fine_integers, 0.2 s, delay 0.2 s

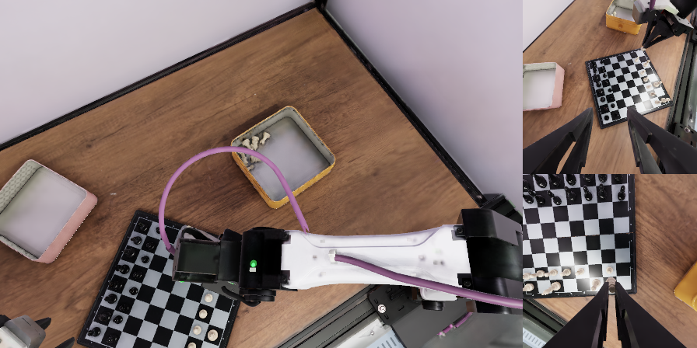R 238 18 100, 26 21 -94, 61 -79 -1, 7. L 258 272 204, 27 -61 -75, -91 -42 2, 43. Camera 152 -9 750, 29 -19 -94, -52 -86 2
23827,1761,9973,-28249,-9672,-4759,723,25801,27218,20371,22114,-13984,8302,4319

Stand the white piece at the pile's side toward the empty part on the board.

21798,4870,7973,-28416,-9373,-4974,196,25811,27240,20350,22106,-13984,8284,4345
